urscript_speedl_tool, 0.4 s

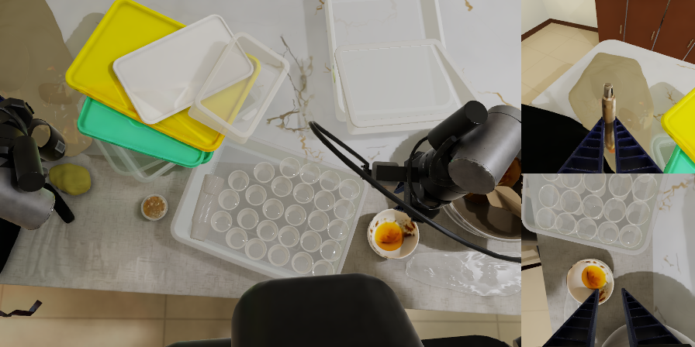R 260 932 174, -27 96 -8, 10 11 99, 32. L -485 847 343, -43 50 75, 87 1 49, 13. Camera 1068, 0 97 23, 100 0 0

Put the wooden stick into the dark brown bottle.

speedl(in_tool([0.000, 0.000, 0.000, 0.00, 0.00, 0.00]), a=5) # right
rq_move(176) # right
speedl(in_tool([-0.109, 0.003, 0.037, 0.00, 0.01, 0.00]), a=5) # left
rq_move(255) # left
